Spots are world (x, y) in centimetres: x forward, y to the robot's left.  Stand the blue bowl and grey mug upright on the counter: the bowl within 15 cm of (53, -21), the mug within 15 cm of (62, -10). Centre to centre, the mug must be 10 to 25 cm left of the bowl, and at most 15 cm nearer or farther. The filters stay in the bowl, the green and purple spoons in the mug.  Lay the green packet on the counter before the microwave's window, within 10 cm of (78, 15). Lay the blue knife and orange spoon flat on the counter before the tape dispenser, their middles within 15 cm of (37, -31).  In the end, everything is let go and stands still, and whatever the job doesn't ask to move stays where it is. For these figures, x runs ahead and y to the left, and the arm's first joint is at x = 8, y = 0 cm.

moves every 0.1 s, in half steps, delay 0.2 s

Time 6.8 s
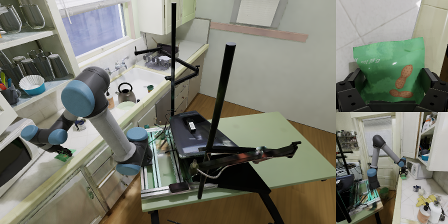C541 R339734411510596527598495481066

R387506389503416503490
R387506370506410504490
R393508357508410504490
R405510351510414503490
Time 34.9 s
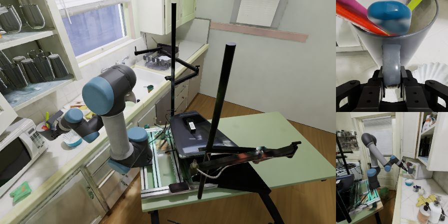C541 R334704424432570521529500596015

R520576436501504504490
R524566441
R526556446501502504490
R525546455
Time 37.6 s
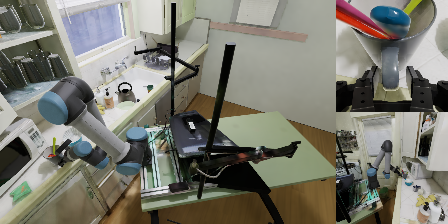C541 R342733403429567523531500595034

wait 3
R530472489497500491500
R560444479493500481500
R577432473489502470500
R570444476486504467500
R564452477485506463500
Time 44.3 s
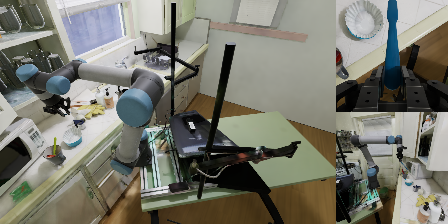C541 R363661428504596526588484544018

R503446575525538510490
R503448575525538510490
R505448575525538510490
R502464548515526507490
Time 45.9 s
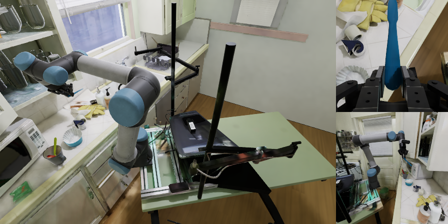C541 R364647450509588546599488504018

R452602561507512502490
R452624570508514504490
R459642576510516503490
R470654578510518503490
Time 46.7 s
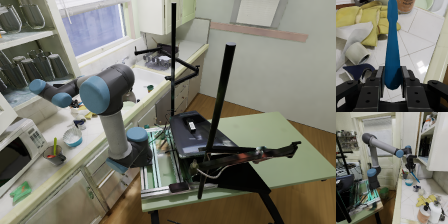C541 R350691474514583554599493486018

R544648546510518503490
R552634535511516502490
R555614525510516503490
R557596516509514501490
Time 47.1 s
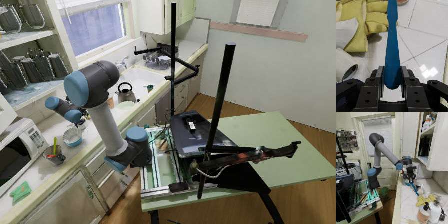C541 R356718482518580558597497474018

R550576510507512502490
R540556505504510501490
R528534501503506501490
R515516499
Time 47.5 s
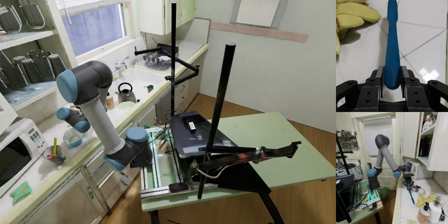C541 R364731485521577560594500467018

R508506499
R504502499
R504502499
hold
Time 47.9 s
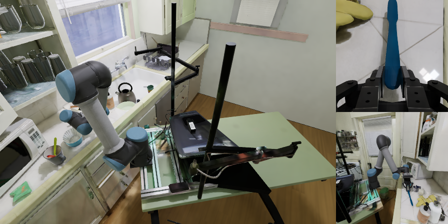C541 R366734485522577560594500466018

hold
R502512499
R500524500
R500528500
R502524499
R502514499
R502510499
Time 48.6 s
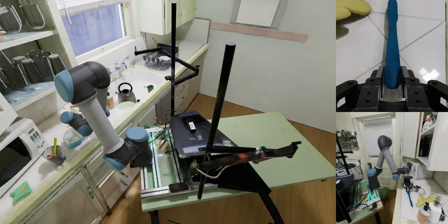C541 R366737485522577560594500465018

R500504500500500500514
R500504500500500500511
R500502500500500500511
R502502499500500500505
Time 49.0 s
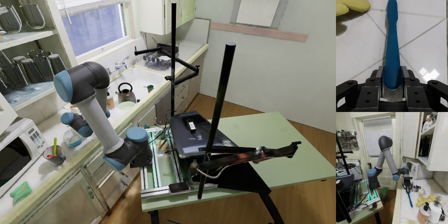C541 R367739485522577560594500465024

hold
hold
hold
hold
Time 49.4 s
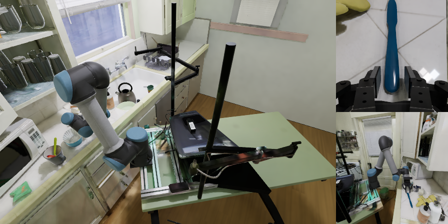C541 R367739485522577560594500465029

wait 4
R493460481497498499500
R486422460493496498500
R473402429487490498500
R464416411482486498500
R460426398480482498500
R459426396480482498500
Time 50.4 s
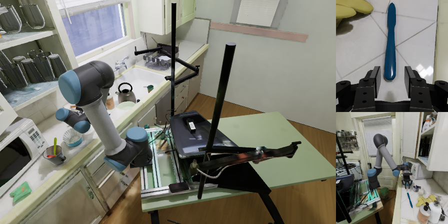C541 R364728477521580557595497469029

R459426396480482498500
R459424396480482497500
R462424397480482497500
R461424395478482499500
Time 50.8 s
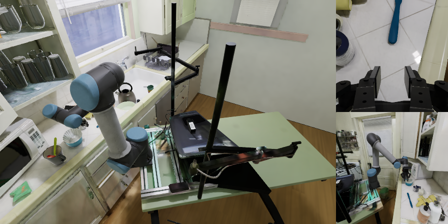C541 R358715458518586548598491480029

R474450433487490500500
R487474469494496502500
R497494499
R497494497
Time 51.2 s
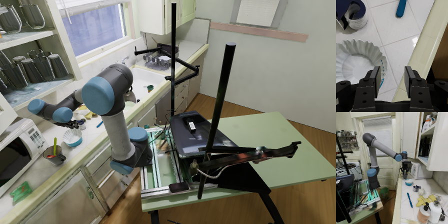C541 R352705443515590540599488490029

R497496499
R499496498
hold
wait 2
R491502486495494498500
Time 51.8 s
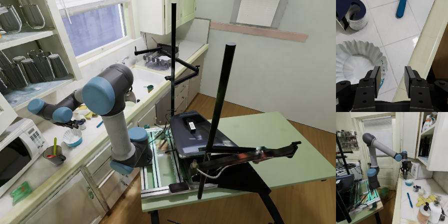C541 R352704443514590540599489490029

R475504454481484494500
R452506406463468490500
R438502361447456487500
R434494330438448488500
R443482319437448488500
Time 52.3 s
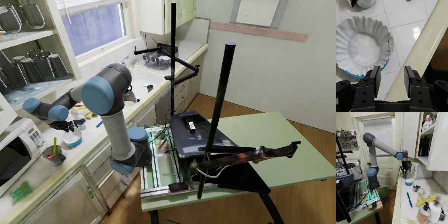C541 R347705433514595528599484504029

R454474326440452491500
R465470353451460492500
R481478403467474497500
R491490456484488497500
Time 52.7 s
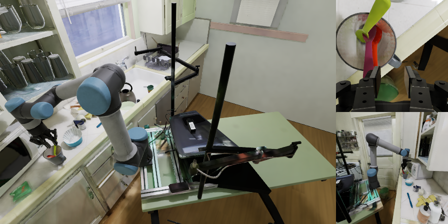C541 R337701402516599495591487540029

R499500490
hold
hold
hold
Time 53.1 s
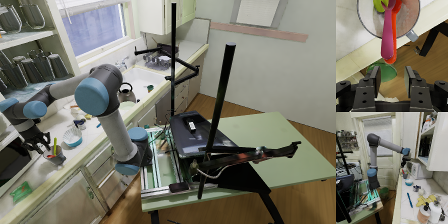C541 R335699393519597486587490548029

R501514497500502500500
R503526497502504499500
R502534495502506499500
R502536495501508497500
R504536494499508498500
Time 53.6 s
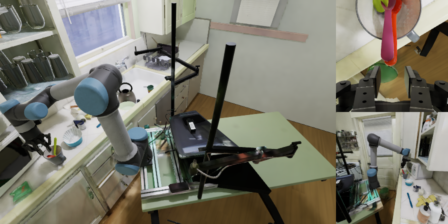C541 R336701393518597486588490547029

R506536494499508498500
R504530494
R503526497
R503518497
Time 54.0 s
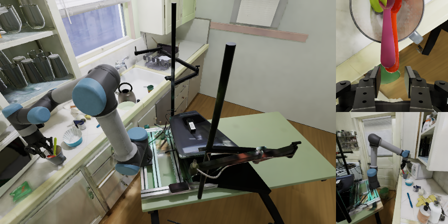C541 R336707392518597486590489543029

R503514497
R503508497502500499471
R503506497502500499471
R504504499500500500471
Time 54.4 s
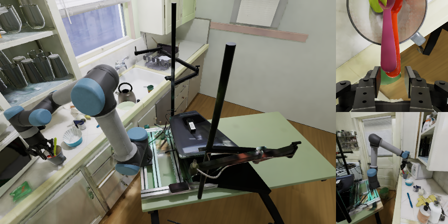C541 R336709391518597486590489543029

R502504499500500500483
R502502499500500500482
R502502499500500500482
hold
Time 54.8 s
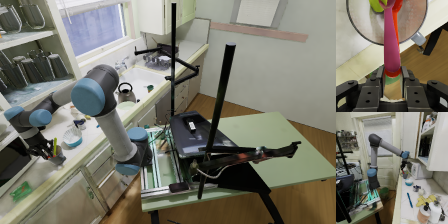C541 R336710391518597486590489543018

hold
hold
hold
R502488495
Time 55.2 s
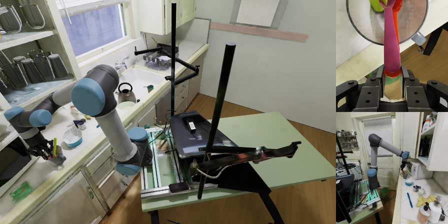C541 R336710391518597486590490543018

R504476488
R506464481
R505460479
R508434463
R509408448
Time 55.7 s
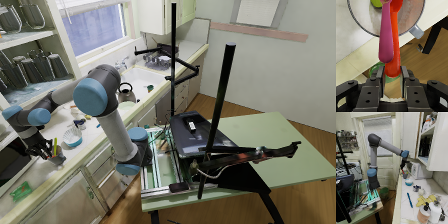C541 R337705389519597486590489543018

R512390437
R514388436
R517386452503502501490
R520384467504504501490
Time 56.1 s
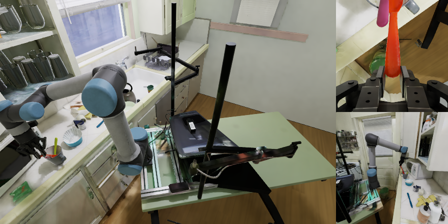C541 R339691380519597486590489543018

R526396519509508501490
R529408558513512502490
R532420591517514505490
R529424596518514504490
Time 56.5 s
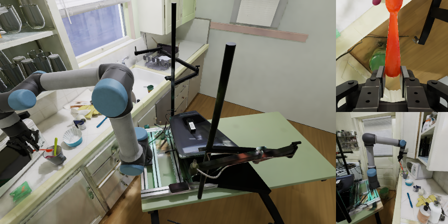C541 R343673378519598489591487539018

R530428598518514504490
R530426598518516502490
R532426597516516503490
R531426599516516503490
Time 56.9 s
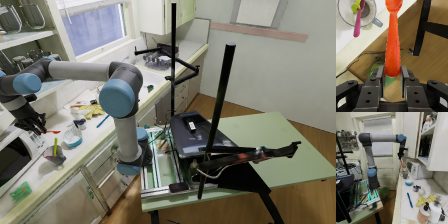C541 R349660395517599498594485530018

R531426599518514504490
R531426599518514504490
R520450563511508502490
R510476528504504501490
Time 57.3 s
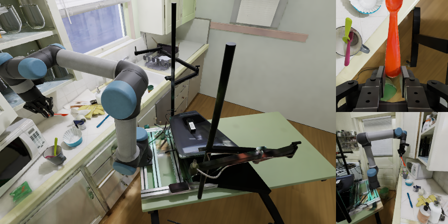C541 R354648413516599507597483519018

R501494502
R500496500
R500496500
hold
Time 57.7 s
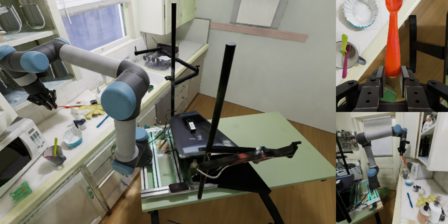C541 R356644418515598510597483516018

hold
R497502503
R490516514503502501490
R478536529505506502490
R468560547510508503490
R460580561511510502490
R456598575515512501490
R458614585517516500490
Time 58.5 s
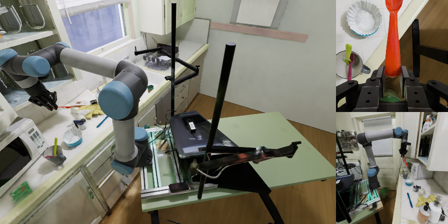C541 R352650424514598513598484512018

R464628591520518502490
R474638596520518503490
R486644598522520503490
R500646597522520503490
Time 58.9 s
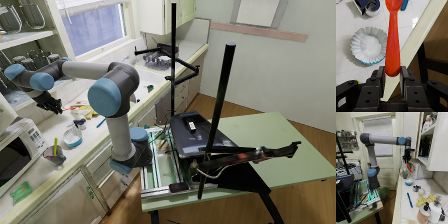C541 R345670439514596523599485501018

R514648595524522502490
R529642589524522502490
R544636582524522502490
R557626573522522501490
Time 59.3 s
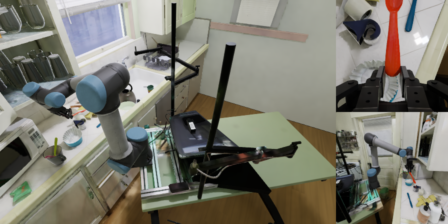C541 R345696456516592535598488487018

R569616563522520501490
R574602553522520501490
R578588542522520501490
R577574532520518502490
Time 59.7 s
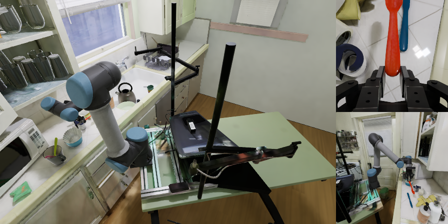C541 R355717469520587546596492473018

R574562525517516500490
R567548517515514501490
R557536512511512500490
R545526508509508501490
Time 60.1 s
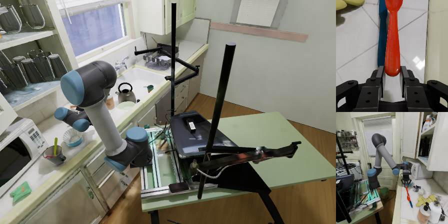C541 R368730475524581554593497462018

R529516505504504501490
R515510501
R506504500
R502504499
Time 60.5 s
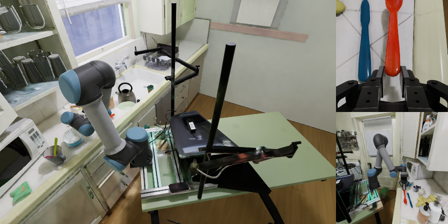C541 R375734476526578556591500458018

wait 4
R502512499
R502522499
R502528499
R500524500
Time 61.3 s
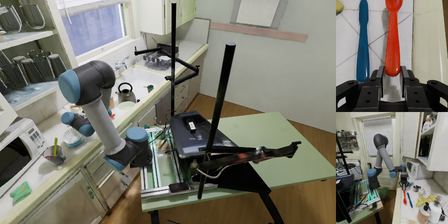C541 R375735476526578556591500458018

R500516500
R502510499
R502504499500500500514
R502502499500500500511
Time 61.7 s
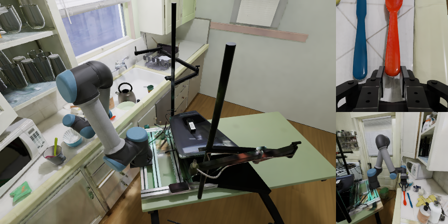C541 R375739476526578556591500458018

R500500500500500500511
R500500500500500500506
hold
hold
